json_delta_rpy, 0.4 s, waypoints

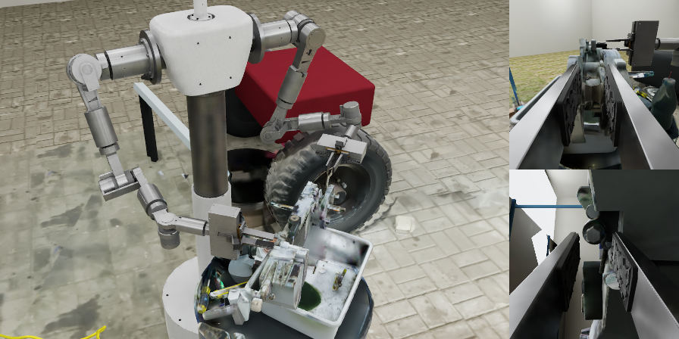R 607 -78 267, 70 72 0, 0 0 -100, 23. L 395 282 278, 62 -78 0, -78 -62 0, 17. Camera 1541 -624 1254, -73 39 -57, 47 88 0

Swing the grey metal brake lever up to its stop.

{"right": {"position": {"x": -0.2, "y": 1.1, "z": 0.4}}, "left": {"grip": 0.16}}
